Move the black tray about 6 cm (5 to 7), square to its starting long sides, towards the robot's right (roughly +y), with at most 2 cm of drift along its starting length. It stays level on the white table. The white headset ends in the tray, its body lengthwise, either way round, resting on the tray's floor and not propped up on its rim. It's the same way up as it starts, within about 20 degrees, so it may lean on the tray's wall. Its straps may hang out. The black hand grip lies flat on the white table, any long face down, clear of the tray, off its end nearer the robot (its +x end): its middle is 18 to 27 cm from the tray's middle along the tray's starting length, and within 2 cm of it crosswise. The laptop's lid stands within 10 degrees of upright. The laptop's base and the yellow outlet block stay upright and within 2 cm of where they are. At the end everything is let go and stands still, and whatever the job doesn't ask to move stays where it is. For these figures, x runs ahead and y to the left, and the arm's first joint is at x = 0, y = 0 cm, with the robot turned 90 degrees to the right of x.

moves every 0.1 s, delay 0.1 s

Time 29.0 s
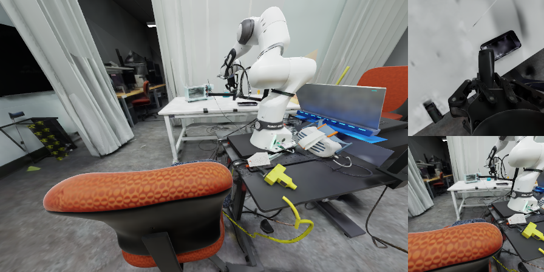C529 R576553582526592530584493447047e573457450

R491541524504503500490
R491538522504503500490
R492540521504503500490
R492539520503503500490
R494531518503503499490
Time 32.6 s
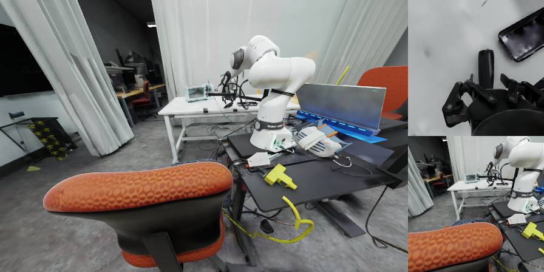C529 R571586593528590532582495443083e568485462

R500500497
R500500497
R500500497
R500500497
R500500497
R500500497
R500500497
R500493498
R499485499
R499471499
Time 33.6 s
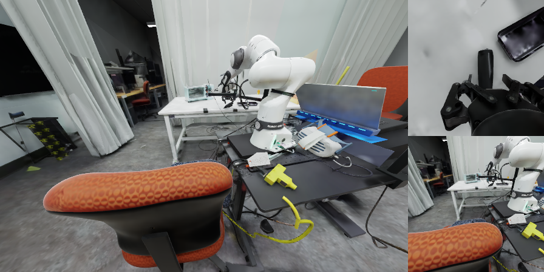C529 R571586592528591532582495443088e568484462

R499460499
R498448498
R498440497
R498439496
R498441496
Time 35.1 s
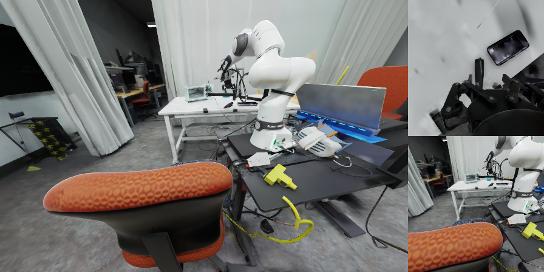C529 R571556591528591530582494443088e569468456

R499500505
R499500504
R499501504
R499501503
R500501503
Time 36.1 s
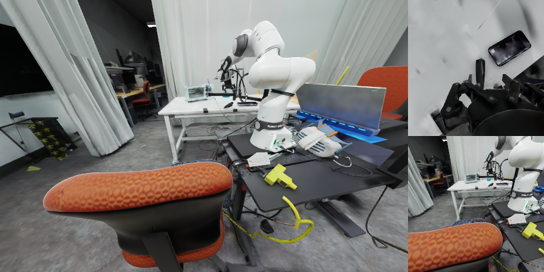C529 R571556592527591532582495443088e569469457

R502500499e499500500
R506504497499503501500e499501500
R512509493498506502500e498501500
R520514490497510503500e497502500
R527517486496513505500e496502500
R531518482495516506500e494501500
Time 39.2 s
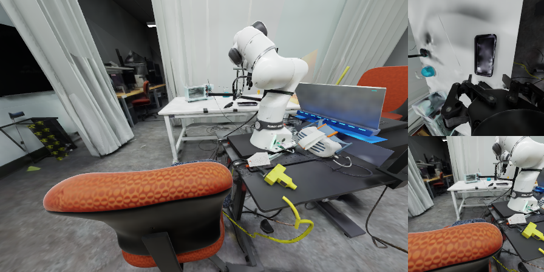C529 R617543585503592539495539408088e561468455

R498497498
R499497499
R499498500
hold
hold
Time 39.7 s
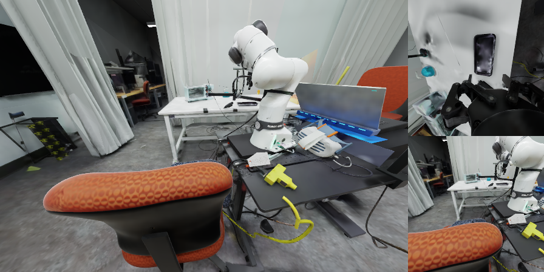C529 R617542585502592539494539408088e561467454

hold
R499501501
hold
hold
hold
hold
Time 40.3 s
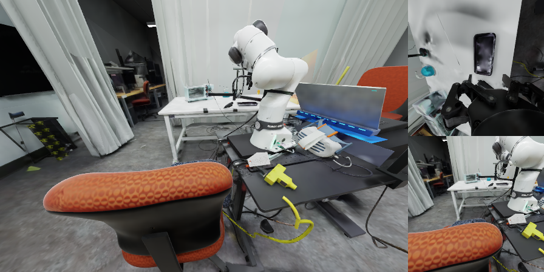C529 R617543585502592539495539408088e561467454

hold
R504512504500500499486
R507524507500500499486
R510535510500500499474
R514542514500500498483
R516545518501500497470
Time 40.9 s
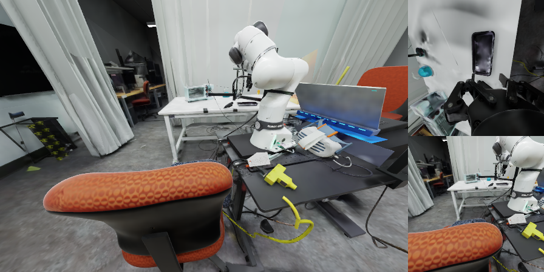C529 R617548584500593538493538408069e562469455

R516546521502499497478
R516546523502499497473
R516546523502499497482
R516546523502499497474
R515546523502499497484
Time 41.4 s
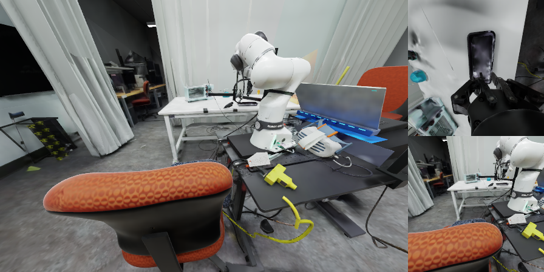C529 R620563587500593537492537407030e566478460

R515547523502499497470
R515548523502499497478
R512546520502499497487
R509543516502499498500
R505538513
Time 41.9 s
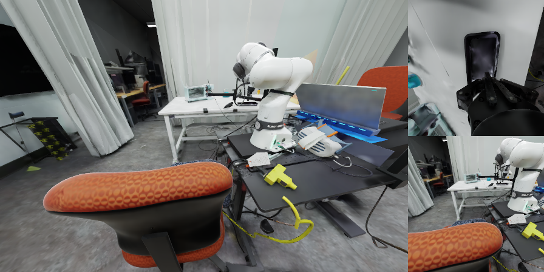C529 R624577591501593538493538408000e571489463

R503533511
R503526510
R503522509
R503517506
R503515503
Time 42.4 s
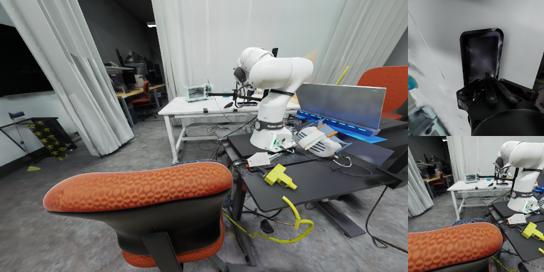C529 R624584592501593538494538408000e573494465

R503513491
R503513479
R503512479
R500509472
R498505471
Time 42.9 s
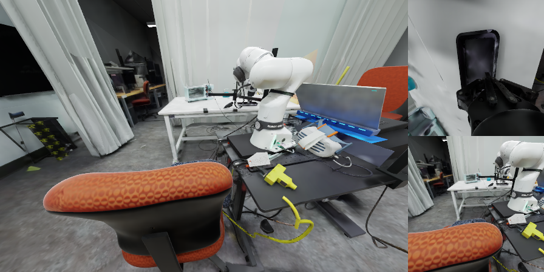C529 R625587590501592539493539408000e572493464

R497504469
R498504474
R499504476
R501504478
R502504479
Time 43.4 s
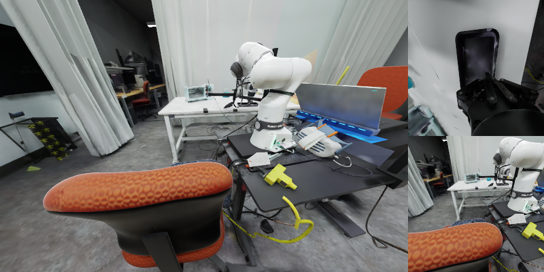C529 R624587583501592539494539408000e567487463

R503504481
R503503482
R503503483
R503502483
R503502486
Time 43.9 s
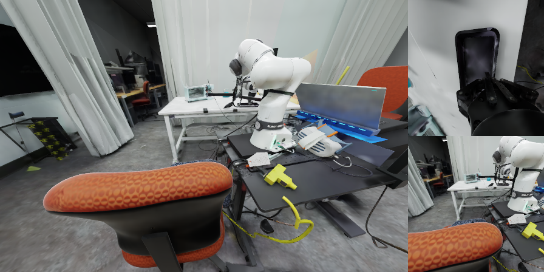C529 R623588579501592538494538408000e565484462

R504502490
R504501493
R505501494
R506501495
R506502495
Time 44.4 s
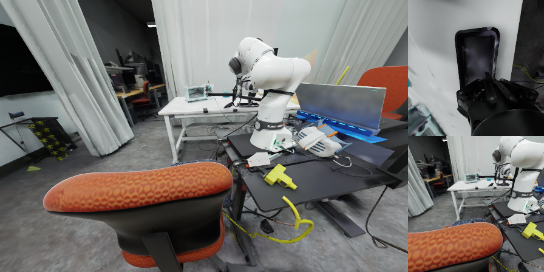C529 R623588577501592538494538408000e564482461

R505501496
R503501497
hold
hold
hold
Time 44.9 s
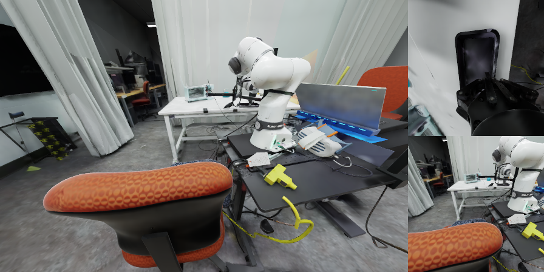C529 R624588575502592539494539408000e564482461

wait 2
R501495503
R501491505
R501481505
R501472505
R500461502
R499455498
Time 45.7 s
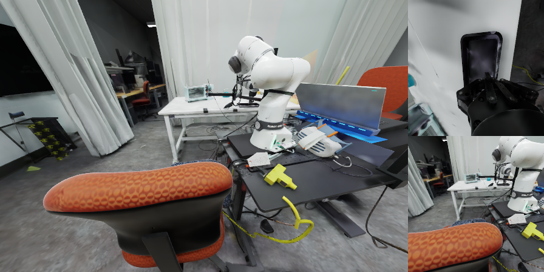C529 R624583577503591541495541409000e563479460

R502446486496501501500
R505440476494502501500
R512439462492504502500
R516440453491506503500
R521446444490507504500
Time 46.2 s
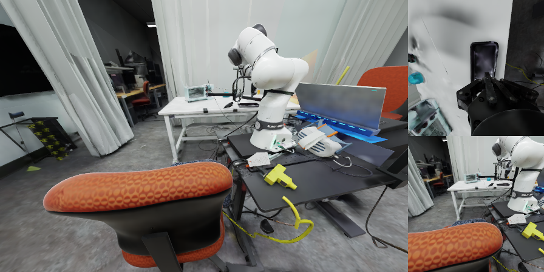C529 R628562573504592539495539408000e561469455

R523450440489508504500
R521460443489508504500
R518466449490508504500
R515471455491508503500
R510478469493506501500
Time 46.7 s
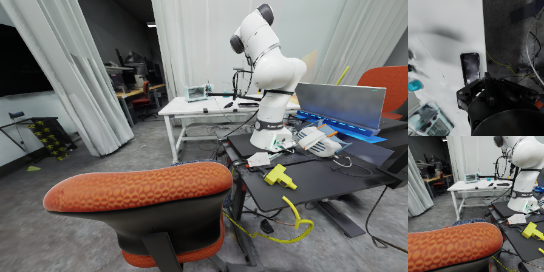C529 R637547553502596528486528405000e561455446

R510478471493506501500
R512476469493507501500
R517473465493508501500
R514475472494506500500
R514473471494507500540
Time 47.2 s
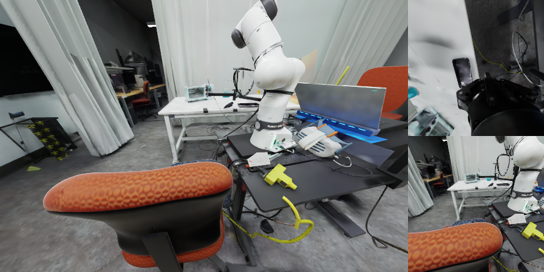C529 R642541540501598520480520404000e562450442

R514473468494507501540
R517471464493508501540
R513474473495507500540
R514473472495507500540
R514472469495508500540
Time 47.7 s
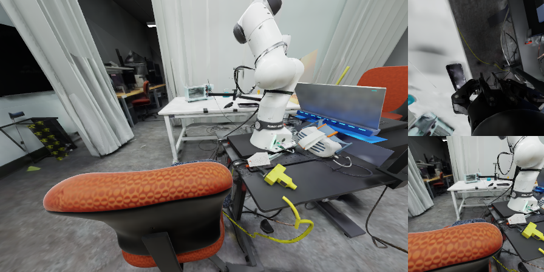C529 R648536527499599514474513404033e563445438

R517470464494509500540
R514472473495508500540
R514472472495508500533
R515471470495508500525
R516469465494509500516
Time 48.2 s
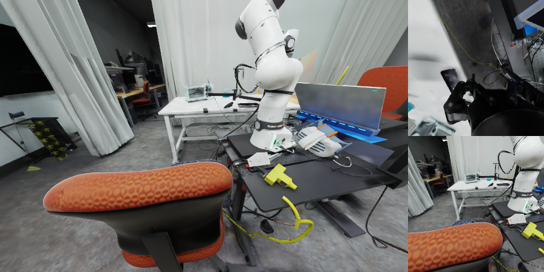C529 R652532514497600508467506406076e564442434

R513471474496508499508
R514470472496509499500
R514470469496509499500
R515468464495510500500
R513471473496509499500
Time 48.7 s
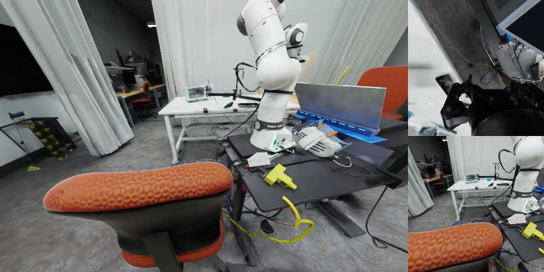C529 R656527500494600502461500408088e565439430

R513470472496509499500
R513469469496510499500
R514467464496511499500
R513469473497509499500
R512468472497509499500
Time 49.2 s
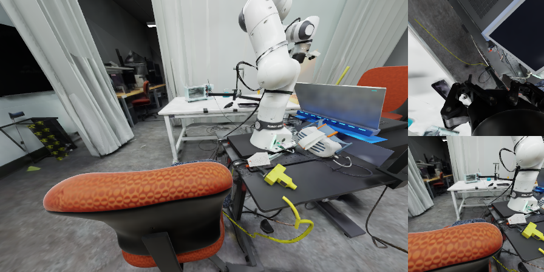C529 R659524486490599498453494412088e565437427

R512468469496510499500
R512466464496511499500
R512468473497510498500
R511468471497510498500
R510467468496510498500
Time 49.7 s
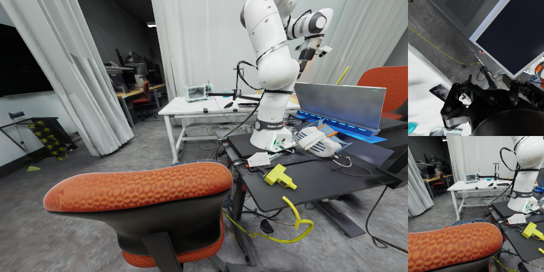C529 R661520472484599497446489416088e565435423

R510466462495511498500
R511467471496509496500
R510467469496510496500
R508467466495510496500
R507465460495511496500
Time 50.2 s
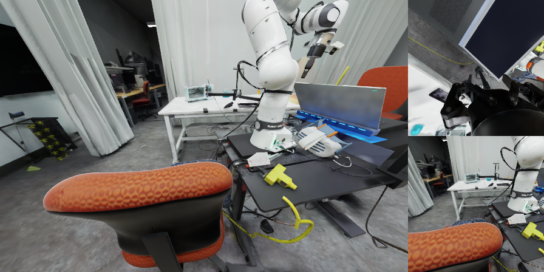C529 R661517459478598497440484422088e564434421

R509467468495509494500
R508467467495510493500
R506466464494510493500
R504465458494511493500
R505466466494509493500
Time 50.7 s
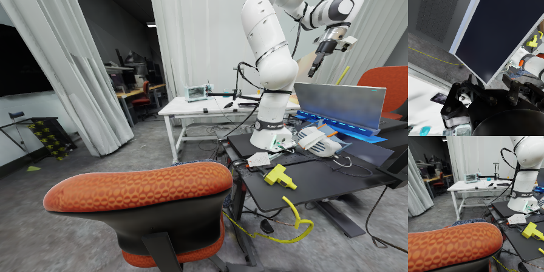C529 R659515445474597498432480429088e562434420

R503467465495509492500
R501467463494509492500
R499466457494511492500
R501467466494509492500
R500467465495509491500
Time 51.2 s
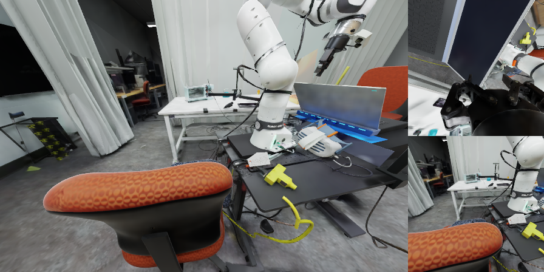C529 R657513430473596499425478438088e558435421

R498467462494510490500
R496467457494512489500
R498468466494510490500
R496468465494510489500
R494468463494510488500
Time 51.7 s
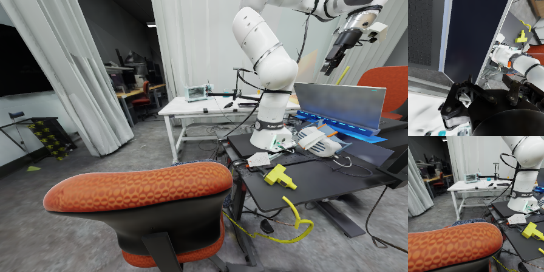C529 R654512416475597501418479447088e552438423

R492468457494512487500
R495468466494510488500
R494469465494510487500
R494469463494511486500
R493469461494512485500
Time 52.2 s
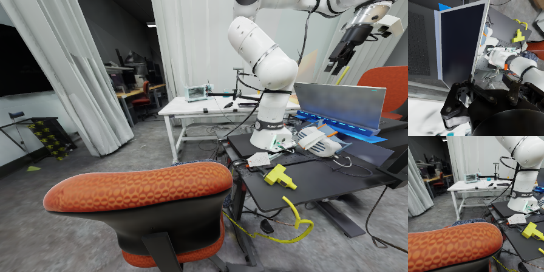C529 R648511403479598503412482457088e546442426

R496469464494511485500
R498470468494510485500
R501471471493509485500e484532526
R503470474493508485500e487532527
R504470477493507486500
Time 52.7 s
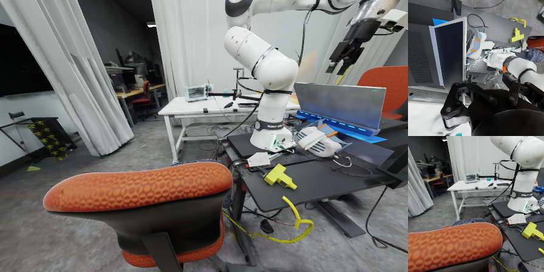C529 R643511393485599505407488466088e541448429

R506469481494506486500
R507469485494506487500
R508469487495505487500e497525523
R509469488495505488500e500525524
R509469487495505488500
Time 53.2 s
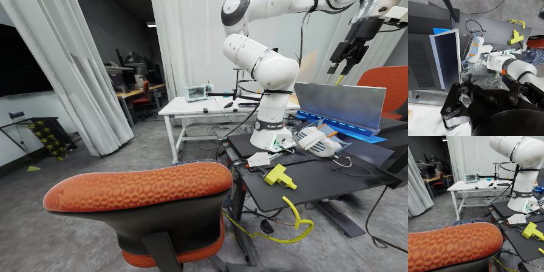C529 R640512387490599504405492471088e539453434

R509469490495505489500
R509469494495504490500
R510469498495503490500e499518515
R511468499495503491500e499516513
R511468499496503491500
